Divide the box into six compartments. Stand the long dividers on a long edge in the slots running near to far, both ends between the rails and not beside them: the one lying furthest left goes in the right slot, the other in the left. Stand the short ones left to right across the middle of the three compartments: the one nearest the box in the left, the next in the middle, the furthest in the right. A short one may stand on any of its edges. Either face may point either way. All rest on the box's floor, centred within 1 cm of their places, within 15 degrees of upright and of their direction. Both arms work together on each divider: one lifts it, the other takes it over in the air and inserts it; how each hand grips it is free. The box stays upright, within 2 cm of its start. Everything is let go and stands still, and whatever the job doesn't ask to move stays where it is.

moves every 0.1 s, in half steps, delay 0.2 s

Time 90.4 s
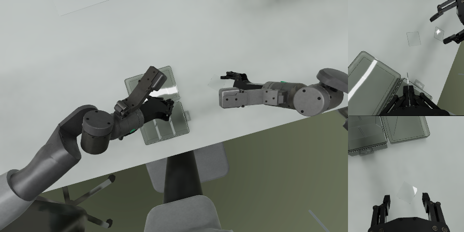C601 R534666235449586500491494599058e622559200 L496664226559580512571456445001e397588173

R540522484504480476500 L467498462512532518500e485480494
R540522484506480477500 L467498462512530518500e486478492
R538520483506478479500 L467500460514528518500
R540522482504478478500 L468498458514530518500
R540522484504478478500 L468500458511532520500
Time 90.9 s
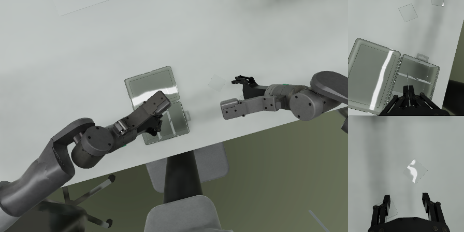C601 R546671232468595498471493595058e622559201 L487664216547588508559475423001e393582171

R538522483504478478500 L467498460513532520500
R538522483504478476500 L467498460514530518500
R536520483504480478500 L469500461512528516500e490456506
R520512487501486488500e498510501 L480500474508518510500e497462512
R513516491500492492500 L489502489504510507500
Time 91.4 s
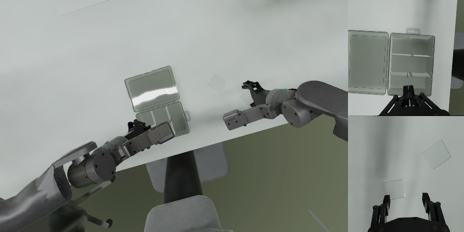C601 R557677228489599498452497587058e620560203 L479664206534594507538494408001e390575171

R511522490500494494500 L495506497503506505500
R511524489500494494500 L495508495503506503500
R511520490502494494500 L495506495503506503500
R508518494501494496500 L497504495e503484511
R505516495501496496500 L497504497501504502500e505480514
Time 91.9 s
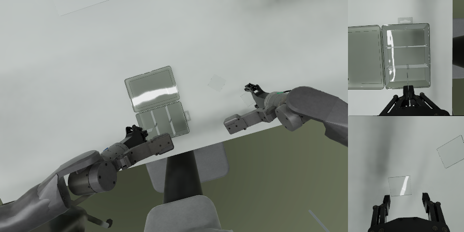C601 R561681227497600499445499584058e619562205 L476665203529595508530499405001e390570172

R502512499 L496502501
R501514498501498498500 L500506500
R502516501 L501512502
R500512500 L502510501
R498506499 L502504501
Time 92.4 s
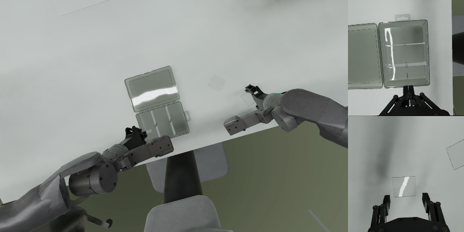C601 R563684226500600499443501582058e618563206 L475667202528596508528500404001e390568174

R496502501
R496502501
hold
hold
hold
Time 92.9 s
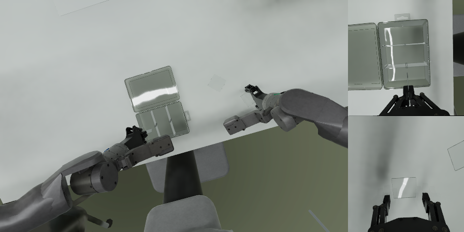C601 R563685226500600499443501582058e618563206 L475667202528596508528500404001e390569174

hold
L501502502
L501504502500502500500
L501506502500504500500
L501506502500506500500
L501504502
L499504502500504500500
L499510502e507490512
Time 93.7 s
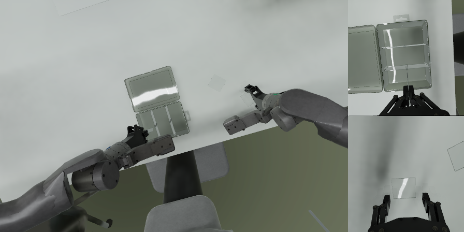C601 R563685226500600499443501582058e618564207 L476669203529596507526500403001e391569175

L498514501e507494512
L496516501
L498516501
L502510501
L504504499
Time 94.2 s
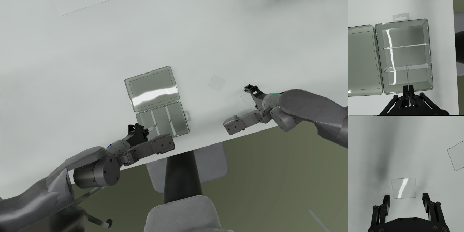C601 R563685226500600499443501582058e618564207 L476671203529595507524500403001e392568177

L506500500
L506500502
L505504503
L503510503
L503512503
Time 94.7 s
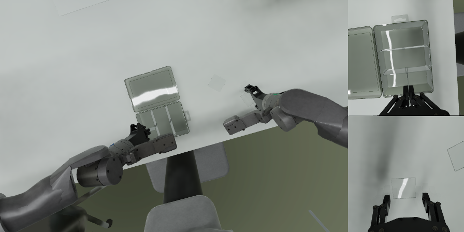C601 R563685226500600499443501582058e618564207 L477672203529596507524500403001e393569178

L503514503
L502510501
L500504500
hold
hold
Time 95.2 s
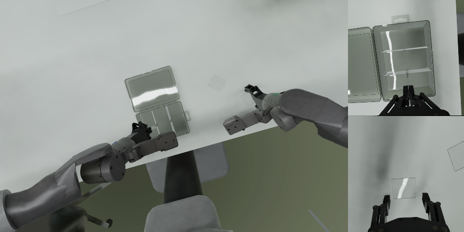C601 R563685226500600499443501582058e618564207 L478675203529596507524500403001e394571179

hold
R501500498 L500506500
R501502496 L500512500
R500506494 L501516498
R500508494 L500516500
R499510496 L498516499
R501512498 L495516497
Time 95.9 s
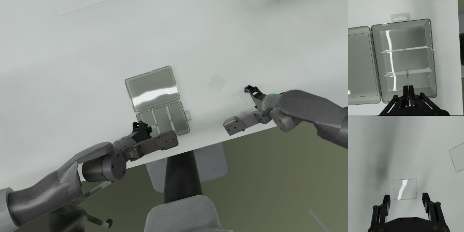C601 R562686225500600499443501582058e618564207 L478677203529596507524500403001e395572179

R502512501 L491516496501500498500
R502510501 L491514496501500496500
R500510500 L491516496500500494500
R501512498 L493516496500500492500
R502512499 L493516496502498494500
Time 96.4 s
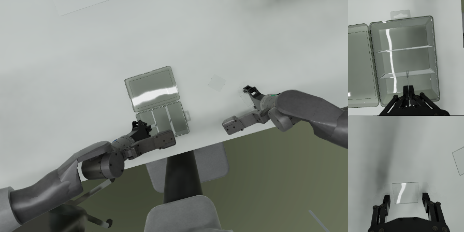C601 R562688225500600499443501582058e617565208 L477680203531595508524500403001e394573178

R502510501 L493514496502498494500
R500508500 L497512497
R500506500 L495510497
R500504500 L499506498499500498514
R500504500 L498502499501500498512
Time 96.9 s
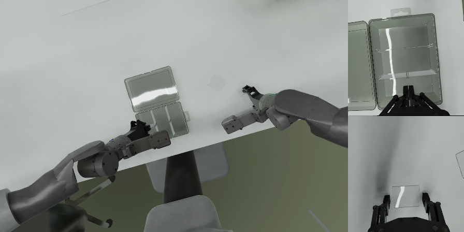C601 R563691225500600499443501582058e616566209 L476683203536593509524500403001e393573176

L496502499500500500509
hold
hold
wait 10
R500502500500498500483 L500496500
R500502500500498500483 L500492500
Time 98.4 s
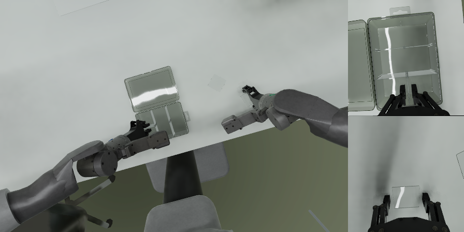C601 R563691225500600499443501582058e616566209 L476684203537593509524500403012e392573175

R503498497500498500488 L500472500
L502454501
R502494499 L508444510499496498500
R502494501 L510444515497492495500
R502488501 L518458532492482490508
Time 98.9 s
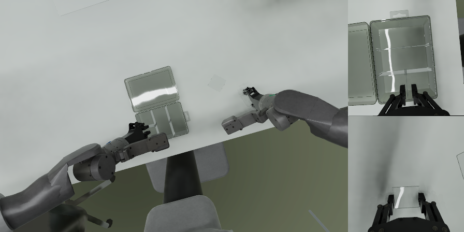C601 R562691225500600499442501582044e616566208 L476678202537593508525499403012e391571174

R502480501 L526472542488474484508
R502454501498508508500 L528482549488470482505e502526492
R499432502496516515500 L529482545486468482500e502530492
R503452505497512510500 L516490527492480490500
R482460512499512510500 L512492526496486493500
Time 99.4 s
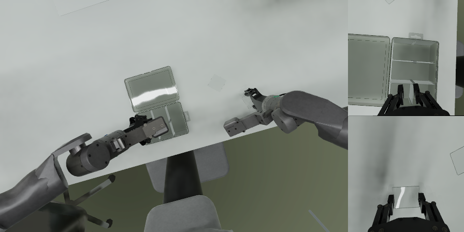C601 R562685224496600498445499583044e619563205 L481670210546589507542485411019e390571173

R464450511496514515500 L516490525492484492500
R456440519495516517500 L518488532492480490500
R451446520496516515500 L517490529492480490500
R446450523498514514500 L516490527492482490500
R444452523498512514500 L516490527492484490500
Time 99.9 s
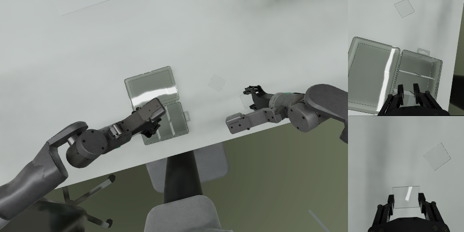C601 R555673227482598496457496590044e623559199 L485668216552585508555475420019e391575173

R460466516499508510500 L511492520496488493500
R454480517497510512500 L513492522496486493500
R439486521496514515500 L518488525492482490500
R430486531499516518500 L520488532490480489500
R458492518499510510500 L513492522495488495500
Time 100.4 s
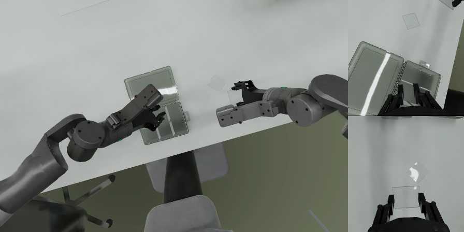C601 R542664231470595496468494595044e622559201 L489666221557581510563465431019e392577173

R459498516497510510500 L513492522496488493500
R441500520496514515500 L518488525492482490500
R431500525497516518500 L518488532490478489500
R459500516497510510500 L511492520494488492500
R457500515497510512500e489524510 L513492522494486492500e507520496
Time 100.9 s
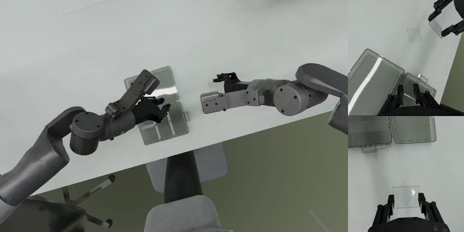C601 R527663236457590498481493598044e618562207 L492663227562578513569455444019e394580174

R441500520495516517500e486530513 L520488528490480489500e509524496
R439500519495516517500 L521488528490480489500
R462500513495520519500 L522486535489476487500
R479500509496522524500 L525484540488472484500
R498504501496516515500 L518488527492482490500
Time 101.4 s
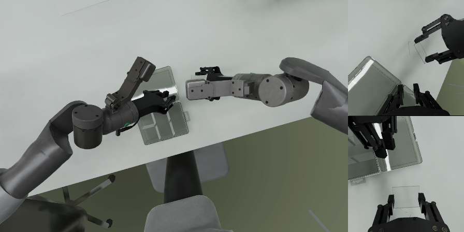C601 R513662241445583501495495600044e614567210 L496661233566573517572444459019e396584174

R504504501497514512500 L515490523494486492500
R501498502496514514500 L514490524492484492500
R506502500496512514500 L514490524494484492500
R506502502497510510500 L511492520496486493500
R506502502498508506500 L508494510497492495500
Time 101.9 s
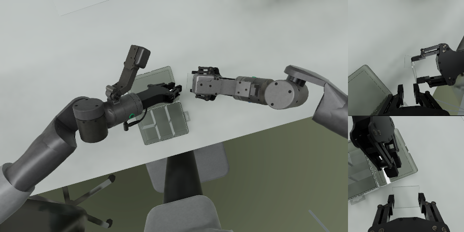C601 R511662241433574507509499600044e616568207 L501658239569569523572435476019e398587175

R504500501 L508496510497494495500
R504502501 L509494513495492495500
L509494515495490495500
R501500502499502502500 L509494515495490495500
L508496510497492497500
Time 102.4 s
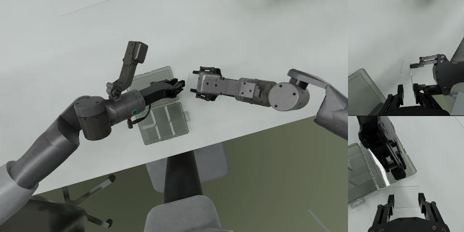C601 R511662241430571509514500599044e617569206 L503657242570566526571431485019e399589175

L505496505
L504496501
L502496501
hold
hold
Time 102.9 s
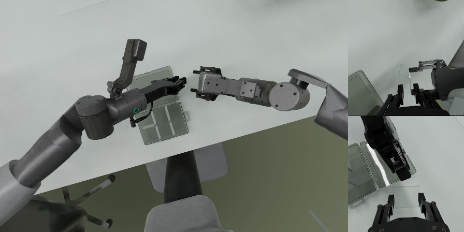C601 R511662241430571510514501599044e617569206 L504657244570566528570430489019e400590176

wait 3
L517510498
L533518494
L525516492
L516520494
L515522498
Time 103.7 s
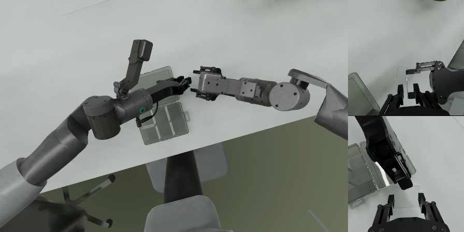C601 R511662241430571510514501599044e617569206 L508658243571565528570429489019e402592177

L518522494
L511516497
L504508499500500500481
L501504498500500500481
L501502498500500500491
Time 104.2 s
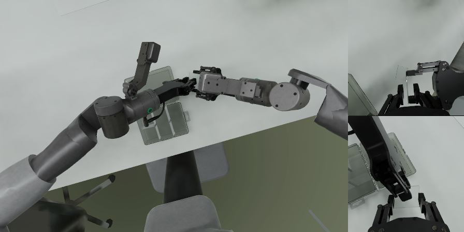C601 R511662241430571510514501599044e617569206 L511662243570565528570429489015e405594178

hold
hold
hold
R502500499500500500515
R502500499500500500515
R505494497500500500510
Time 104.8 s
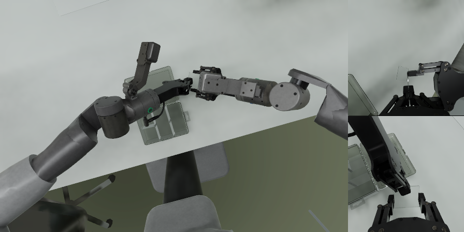C601 R511662242430570510515501599046e617568206 L511662243570565528570430489001e405594178

R507490496
R509490498
R507488498
R505484495
R503484495
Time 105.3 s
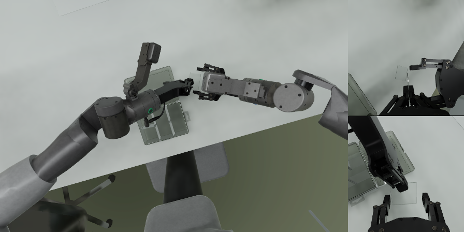C601 R514662242430571511516500599058e618567205 L511662242570565528570429489001e405594178

R501490496
R497494495
R495494497
R497494497
R497494497
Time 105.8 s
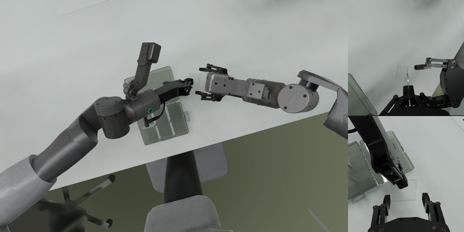C601 R515660242430571511516500599058e619566203 L511662242570565528570429489001e405594178

R497496497
R497496497
R497498497
hold
hold
hold
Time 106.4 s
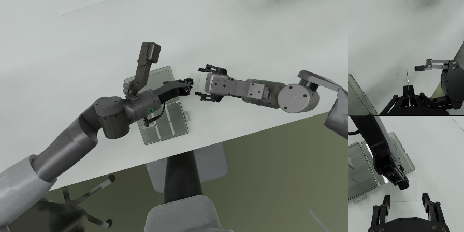C601 R515659241430571510515501599058e620566203 L511662242570565528570429489001e405594178

R506492500 L498502493503506503500
R515486498 L495502488507512506500
R525482498499502496500 L494500478511520511500
R532480496498504493500 L493498471517526515500
R525496498495506486500 L492498467517528515500
R521516499494508482500 L492500467517528515500
R513522499495510480500 L492500469517528515500
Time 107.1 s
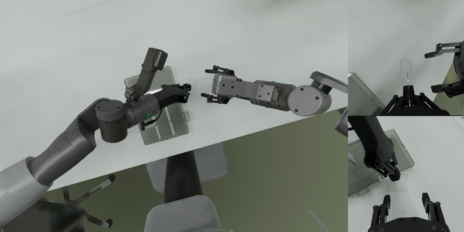C601 R520656240433574510516502599058e622563200 L509663237568569523573438471001e403591178

R512524501494512478500 L492500467517528515500
R510524501494510478500 L490500466516528517500
R510526503495510478500 L493500465514530516500
R510526503495510478500 L492498467517530515500
R510526501494510478500 L492498469517528515500e494492500
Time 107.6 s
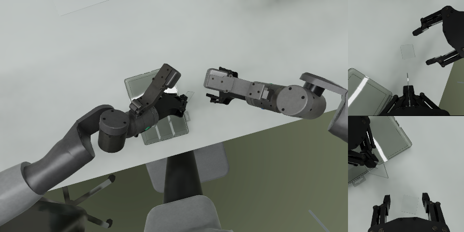C601 R524663239450586509526504597058e620564203 L507664229563576517570455445001e401586180

R512526503494510478500 L493500465515528514500e496492499
R513526506495510478500 L495498465515528514500
R514526504495510478500 L492500467517528515500
R514528502494510478500 L492500467517530515500
R515530500494508476500 L493500465516530517500
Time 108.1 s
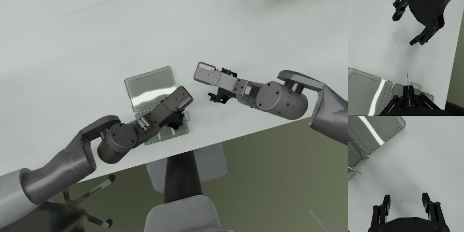C601 R528669239468595507535505593058e615569209 L504664221555582514558474423001e400583181

R514530502494508476500 L493500465516528517500
R515530500494510478500 L493500465517528515500
R516530500494510478500 L493500465515530514500
R513532499494506482500 L496504474510520511500
R506530502499504489500e473504524 L499506487505510505500e502504501
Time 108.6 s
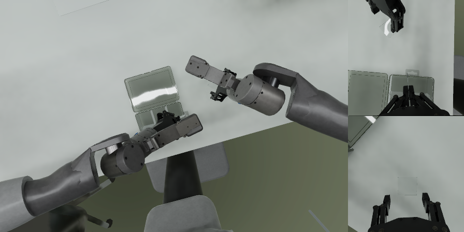C601 R531676239489599502544503590058e608575215 L501665213546588514539494408001e400578183

R506526502500504492500e477494523 L500506494503506503500e501508496
R509518506500502492500 L503504495
R507516506500500494500 L503504497
R507516504500500494500 L501504496502504501500
R506512502e486490515 L501504498
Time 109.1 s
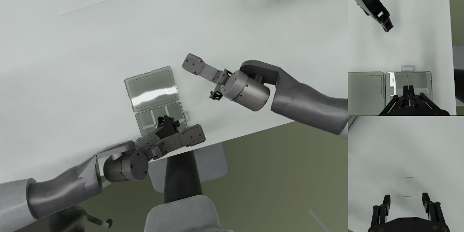C601 R533682238497600499547502588058e602576220 L501667211543589514532499405001e401578184

R506512500e485484517 L502506499
R507512506503500497500 L504510501
R505508505 L502506499
R503504503
R504504501
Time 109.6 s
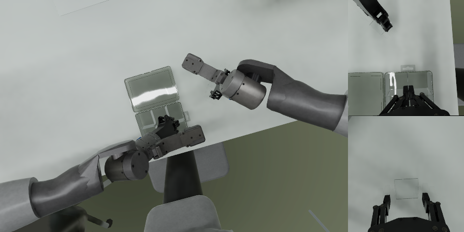C601 R533685238499600499548502588058e600575222 L500669210543589514530500405001e402579184

R504504501
R504502501
R504502501
hold
hold
hold
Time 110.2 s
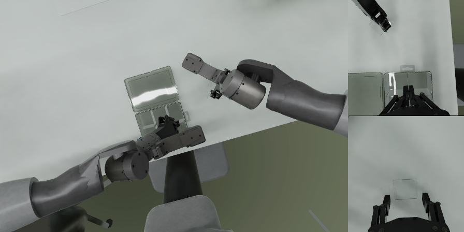C601 R533685239499600500548501588058e600575222 L501669210543589514530500405001e402579184

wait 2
L498506499
L496512499
L497512497
L498508499
L498510499
L498514499
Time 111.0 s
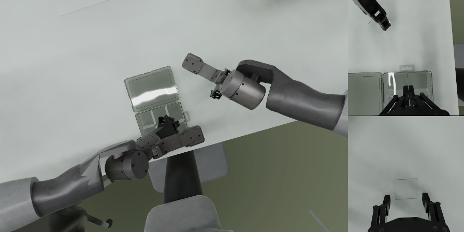C601 R534685239499600500548501588058e600575222 L500670210543589514530500405001e402579184

L497510497
L496504499
L494502498
L492502498
L494506498
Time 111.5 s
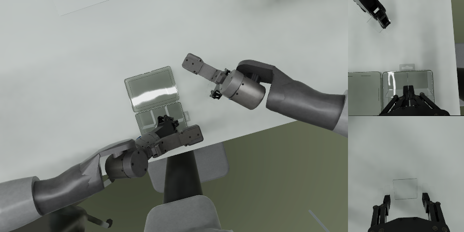C601 R534685239499600500548501588058e600575222 L500672210543589514530500405001e402580184

L498510499
L498514499
L500516500
L500510500
L500504500
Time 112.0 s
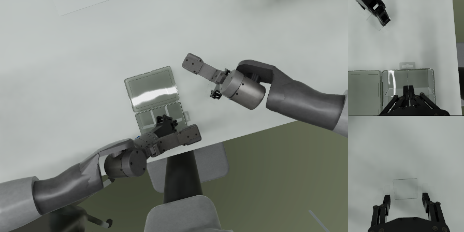C601 R534685239499600500548501588058e600575222 L499673210543589514530500405001e401580183

hold
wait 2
L499508498
R500502500500498500500 L499514498500502500500
R500506500 L499516498
R499510498e486488515 L501516498
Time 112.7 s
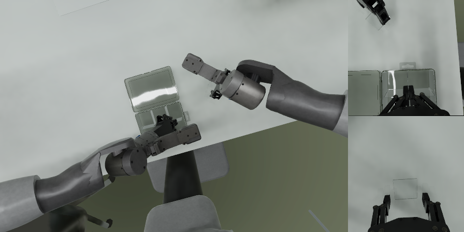C601 R534685239499600500548500588058e599575222 L499675210543589514530500405001e402581183

R497510497e483486516 L502514499
R497508503 L502514501
R497508503 L503514503499500502500
R498510501 L504516501498500506500
R497510497 L504514501498500508500
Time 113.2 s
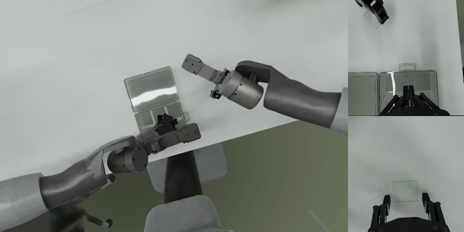C601 R534688239500600500547500588058e597574224 L499679210543589513529500404001e403582184

R497512497e487492511 L503512503498500508500
R497512497e484490512 L505512503498500508500
R499508502 L503512503498500506500
R498504501 L503508503499500504500
R498504501 L501506502
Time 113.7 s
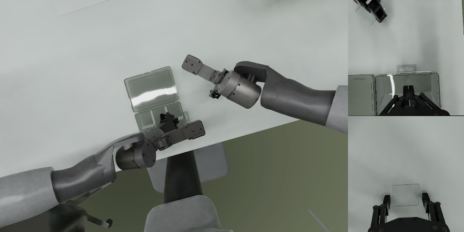C601 R534691238500600500547500588058e595573226 L500682209538592511529500404001e407584187

R496504499 L501502502499498502514
R496504499 L499500504499498502512
R497504497e492494508 L499500502500500500509
R497504497e492494508
R497504497
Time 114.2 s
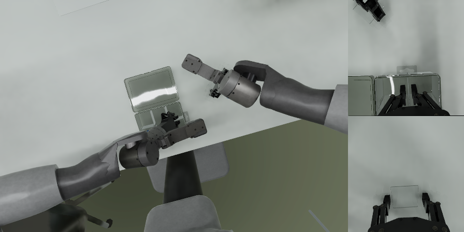C601 R534691239500600500547500588058e595573226 L500683209536593511529500404012e409585187

R497504497
R497504497
R499504498
R499504498
R499504498
R499504498
R499504498
R499504498
R499504498
R499504498
R499502498500498500483 L500496500
R499502498500498500483 L500492500
R500502500500500500489 L500476500
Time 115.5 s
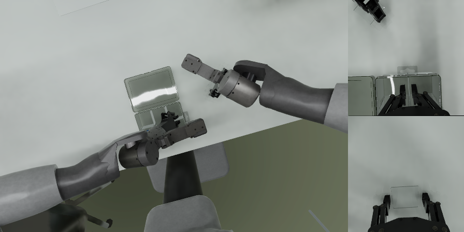C601 R533691239500600500547500588056e594572227 L500683210536593511529500404012e408585187

R504498501 L501460502
R504498501 L504448509501496498500
L503444511499494496500
R501494502e497486505 L505456522494484490508
R501488502e498482506 L504472532490474485508
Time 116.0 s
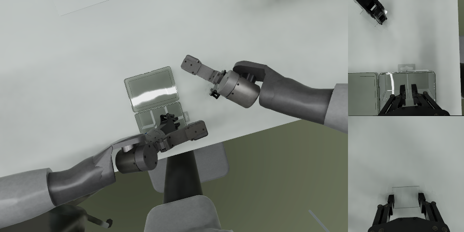C601 R533691238500600499547501588044e594572227 L500676210536593510530498405012e406582187

R498462508504496507500 L504482540486470482505
R496442507506492516500 L502484538486468482500
R487430503506492524500 L503484536488470484500
R477428502507490527500 L501486533488474484500
R479442503506492522500 L501488527490482489500
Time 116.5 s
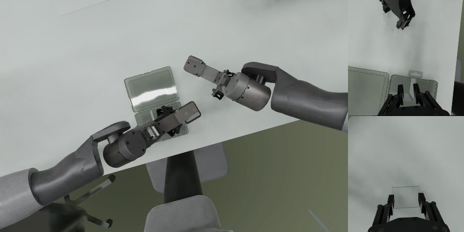C601 R533683239493600502544501590044e599566225 L501669217546588510550483415019e402583183

R472446503506492522500 L502490525492482490500
R462440504508490525500 L504488526491478487500e496518482
R462444504506492522500 L500490525490478489500
R455458507507490527500 L501488527489476487500
R444468508510486532500 L503484534486472484500
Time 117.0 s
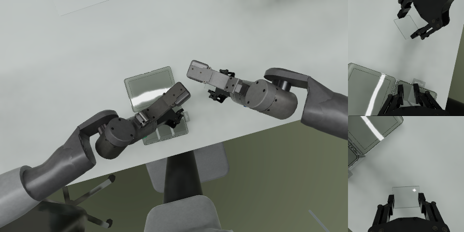C601 R526669239473596507536503593044e609560218 L502666223554584511562470428019e401585180

R445484504510486532500 L500484539486470482500
R448494501508486533500 L500484539486470482500
R468502498508486533500e513520483 L500486537486470484500
R484504498508486531500e516520477 L502484538486468484500
R499506496505490526500 L500484537486468482500
